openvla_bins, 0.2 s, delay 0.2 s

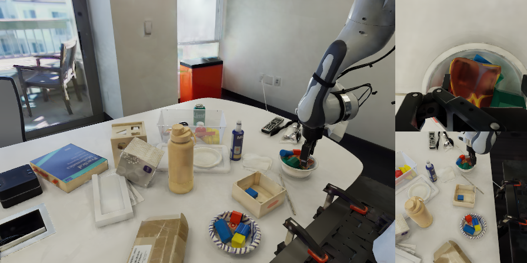R 431 113 1003, 6 86 50, -58 44 -69, 86. Camera 639, 2 -88 -47

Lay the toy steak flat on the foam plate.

128 127 128 128 128 128 247
